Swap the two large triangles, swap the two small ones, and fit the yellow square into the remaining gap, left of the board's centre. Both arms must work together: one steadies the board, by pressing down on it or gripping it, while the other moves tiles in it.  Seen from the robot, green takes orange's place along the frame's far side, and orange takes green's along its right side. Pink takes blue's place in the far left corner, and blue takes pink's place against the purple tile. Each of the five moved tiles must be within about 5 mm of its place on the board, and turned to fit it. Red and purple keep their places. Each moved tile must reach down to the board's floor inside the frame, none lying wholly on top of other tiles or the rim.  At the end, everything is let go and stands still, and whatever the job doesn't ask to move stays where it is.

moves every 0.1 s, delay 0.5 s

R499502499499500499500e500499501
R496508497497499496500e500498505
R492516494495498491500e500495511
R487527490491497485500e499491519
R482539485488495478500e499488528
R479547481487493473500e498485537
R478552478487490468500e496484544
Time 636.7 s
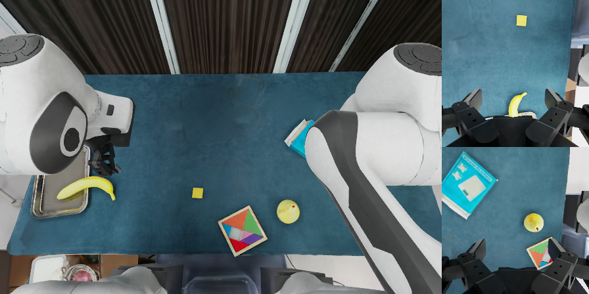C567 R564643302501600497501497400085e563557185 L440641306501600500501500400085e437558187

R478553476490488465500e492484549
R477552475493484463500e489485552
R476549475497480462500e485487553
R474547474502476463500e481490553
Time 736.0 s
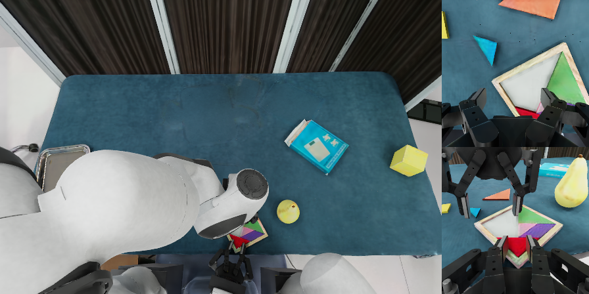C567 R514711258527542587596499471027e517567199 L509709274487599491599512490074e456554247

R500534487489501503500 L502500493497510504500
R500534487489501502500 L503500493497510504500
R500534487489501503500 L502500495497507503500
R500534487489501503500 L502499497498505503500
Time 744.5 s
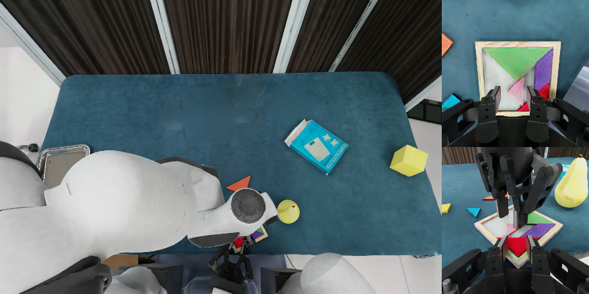C567 R514711258527542587596499471027e517567199 L516710272500600500544499410036e455555249

R500534487489501502500 L502508499
R500534487489501502500 L502507499
R500534487489501502500 L502506499
R500534487489501502500 L503505499
R500534487489501502500 L503503499
R500534487489501502500 L503501500
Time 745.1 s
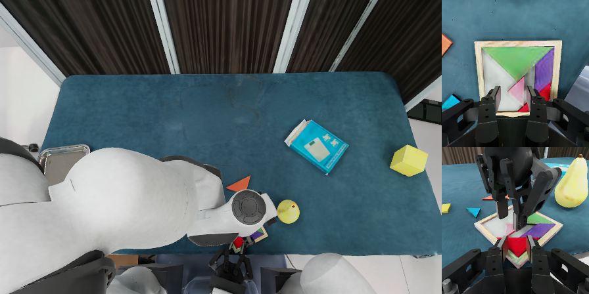C567 R514711258527542587596499471027e517567199 L515711272499600500544501410036e456556250

R500534487489501502500 L503500500
R500534487489501502500 L503499500
R500534487489501502500 L503499500
R500534487489501502500 L502499500
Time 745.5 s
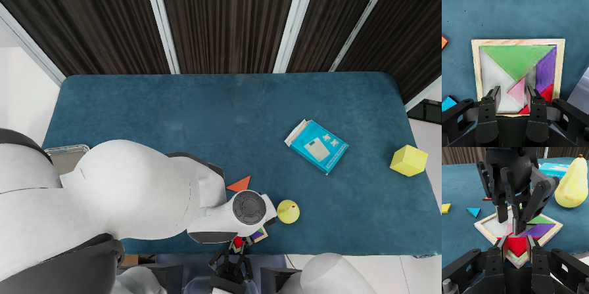C567 R514711258527542587596499471027e517567199 L515713271499600500544500410036e457557253

R500534487489501502500
R500534487489501502500
R500534487489501502500
R500534487489501502500
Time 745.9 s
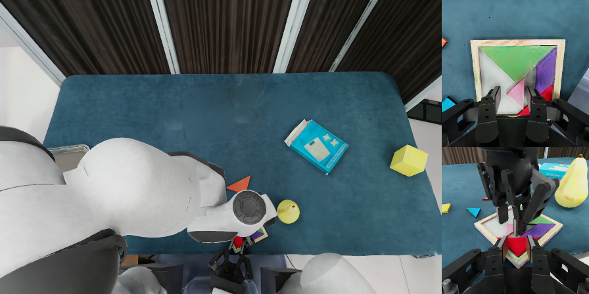C567 R514711258527542587596499471027e517567199 L516713271499600500544500410036e457557253

R500534487489501502500 L499500500500501500464
R500534487489501502500 L499500500500501500464
R500534487489501502500 L499500500500501500464
R500534487489501502500 L499500500500501500478
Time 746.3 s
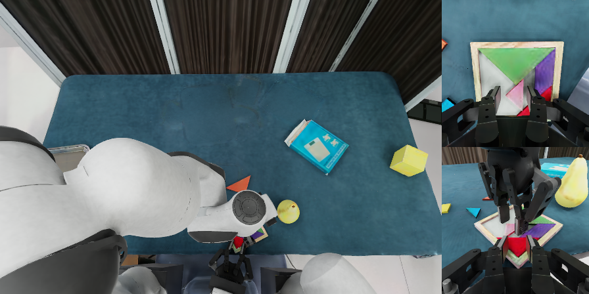C567 R514711258527542587596499471027e517567199 L516713271500600500544500410036e457557253

R500534487489501502500 L499500500500500500478
R500534487489501502500 L499500500500500500478
R500534487489501502500 L499486500
R500534487489501502500 L499473500
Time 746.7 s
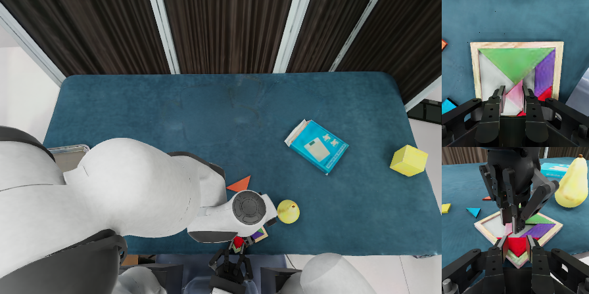C567 R514711258527542587596499471027e517567199 L516713271500600500544500410022e457557253

R500534487489501502500 L498468501
R500534487489501502500 L489469504504502503490
R500534487489501502500 L479479505504504504490
R500534487489501502500 L475489505503505504490
R500534487489501502500 L472495504498509500490
R500534487489501502500 L472498502493513496490
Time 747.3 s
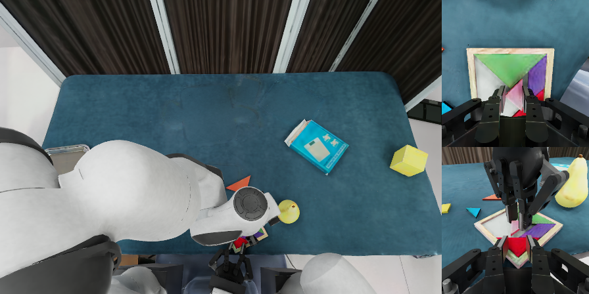C567 R514711258527542587596499471027e517567199 L521708270505600495545493411022e456555249

R500534487489501502500 L473499499488516493490
R500534487489501502500 L474498498486518492490
R500534487489501502500 L479497498489515494490
R500534487489501502500 L487495498491511495490
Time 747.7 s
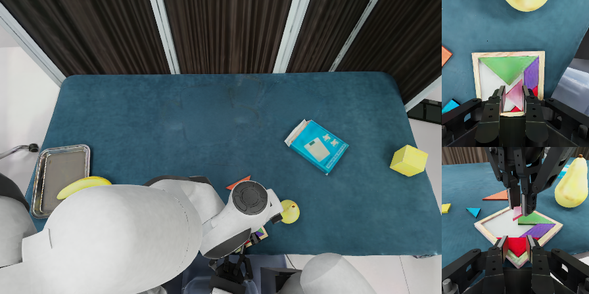C567 R514711258527542587596499471027e517567199 L519704271505600495541493409022e455552239

R500534487489501502500 L496493497497525493490
R500534487489501502500 L501492496502541489490
R500534487489501502500 L502493496505553486490
R500534487489501502500 L501493496506558485490
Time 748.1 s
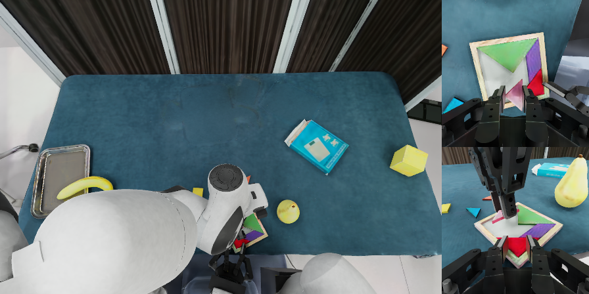C567 R514711258527542587596499471027e517567199 L511705272511597480525478406022e455552237

R500534487489501502500 L501494496506560485490
R500534487489501502500 L501494496506560485490
R500534487489501502500 L502494496507561485490
R500534487489501502500 L502494495507561485490
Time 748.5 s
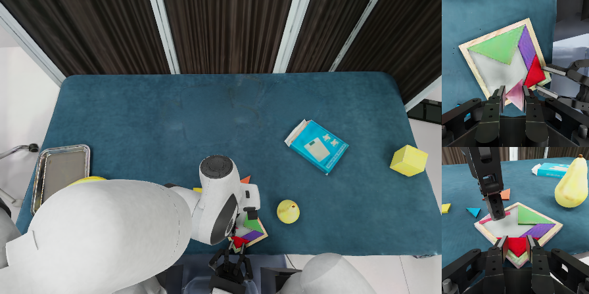C567 R514711258527542587596499471027e517567199 L510705272512596476490478403022e454552238

R500534487489501502500 L502498495505543489490
R500534487489501502500 L501501496502524494490
R500534487489501502500 L501504496501511497490
R500534487489501502500 L501507496500505499490
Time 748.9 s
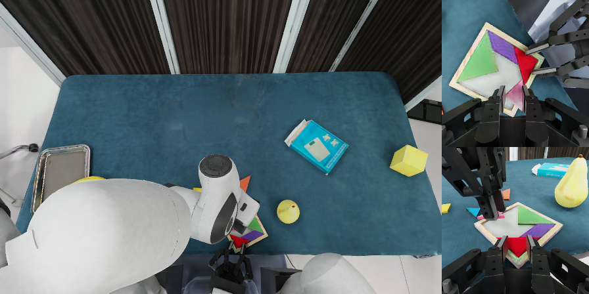C567 R514711258527542587596499471027e517567199 L509705272512596476432491427022e454552238

R500534487489501502500 L501510496500503499490
R500534487489501502500 L501512495
R500534487489501502500 L501511495
R500534487489501502500 L500509494
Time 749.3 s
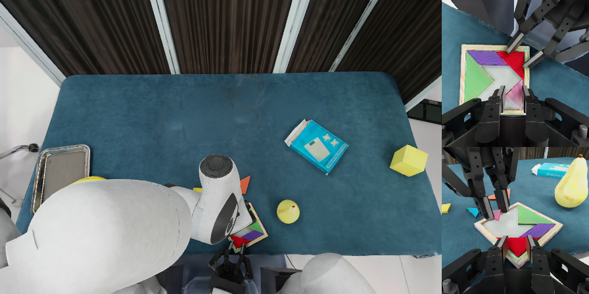C567 R514711258527542587596499471027e517567199 L510705272512596476411500455022e454552238

R500534487489501502500 L500506494
R500534487489501502500 L500503495
R500534487489501502500 L500502496
R500534487489501502500 L500501496
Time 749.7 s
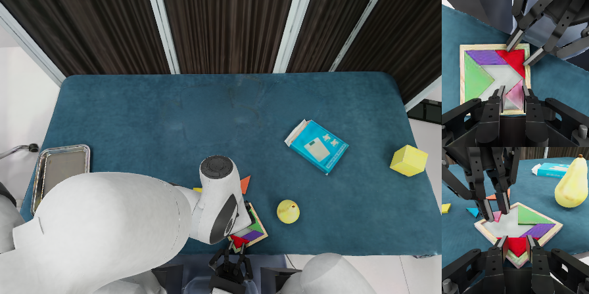C567 R514711258527542587596499471027e517567199 L510707272512596477410501457022e454553241

R500534487489501502500 L500501497
R500534487489501502500 L500501497
R500534487489501502500 L499501498
R500534487489501502500 L499501499
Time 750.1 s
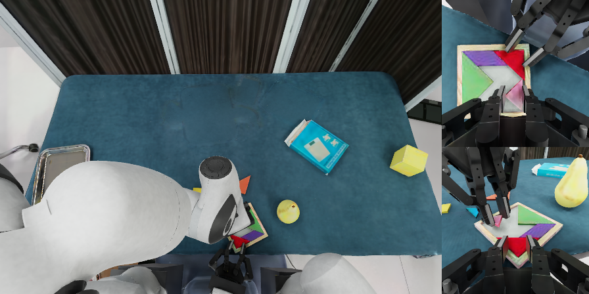C567 R514711258527542587596499471027e517567199 L510708272513596476410501457022e454553244

R500534487489501502500
R500534487489501502500
R500534487489501502500
R500534487489501502500
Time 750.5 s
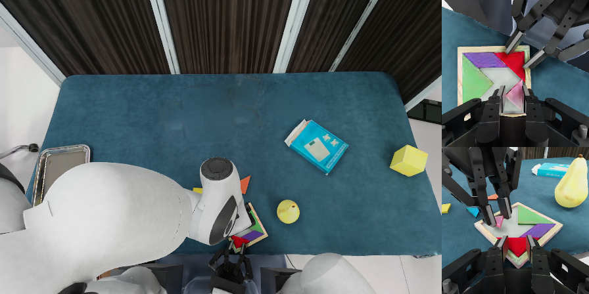C567 R514711258527542587596499471027e517567199 L510708271512596476410501457022e454553244

R500534487489501502500 L500503500500502500490
R500534487489501502500 L500505500500504499490
R500534487489501502500 L500506500500503499490
R500534487489501502500 L500507500
R500534487489501502500 L500506500
R500534487489501502500 L500505500
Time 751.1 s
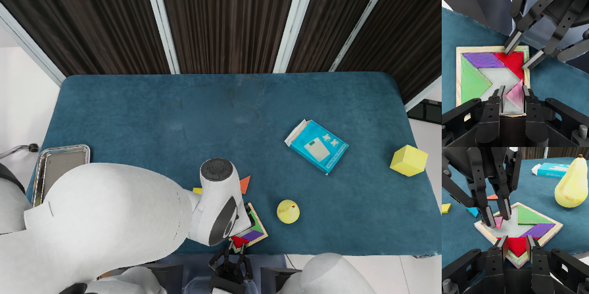C567 R514711258527542587596499471027e517567199 L510708271512596476409501458022e454553244

R500534487489501502500 L501503499
R500534487489501502500
R500534487489501502500
R500534487489501502500
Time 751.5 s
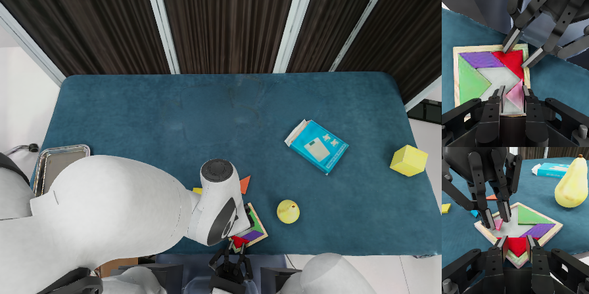C567 R514711258527542587596499471027e517567199 L510710271512596476409501460022e454554247

R500534487489501502500
R500534487489501502500
R500534487489501502500
R500534487489501502500
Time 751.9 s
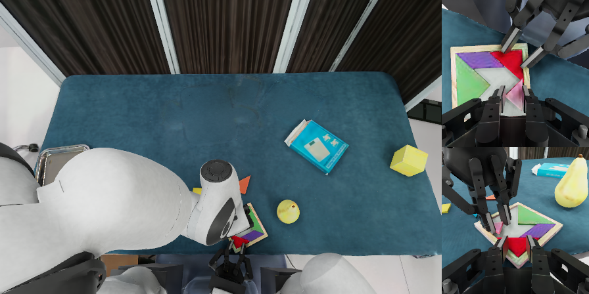C567 R514711258527542587596499471027e517567199 L510711271512596476408501460022e454555249

R500534487489501502500
R500534487489501502500
R500534487489501502500 L498499503
R500534487489501502500 L496499504
R500534487489501502500 L493499505
R500534487489501502500 L492499506
R500534487489501502500 L491499506
R500534487489501502500 L490498506
R500534487489501502500 L491498505
R500534487489501502500 L492498504
R500534487489501502500 L492498502
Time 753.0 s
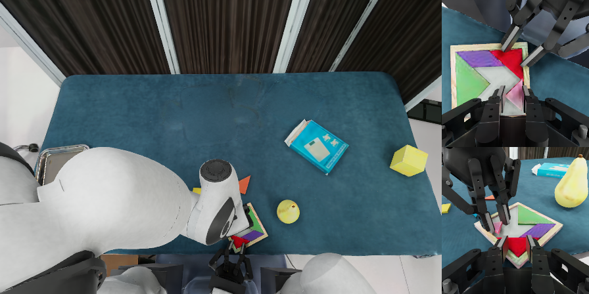C567 R514711258527542587596499471027e517567199 L509711271512596476409501459022e454555249

R500534487489501502500 L493498502
R500534487489501502500 L493498502
R500534487489501502500 L493498502
R500534487489501502500 L493498502
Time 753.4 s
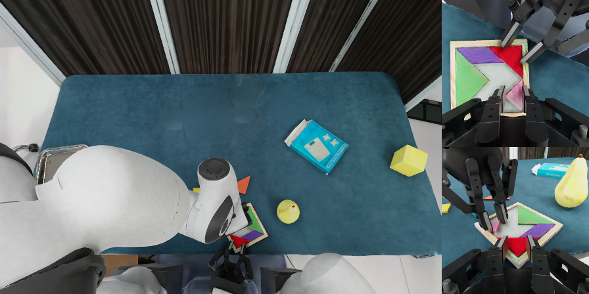C567 R514711258527542587596499471027e517567199 L508711272513596476409501458022e454555249

R500534487489501502500 L493498502
R500534487489501502500 L493498501
R500534487489501502500 L493498501
R500534487489501502500 L492498501
R500534487489501502500 L490497500
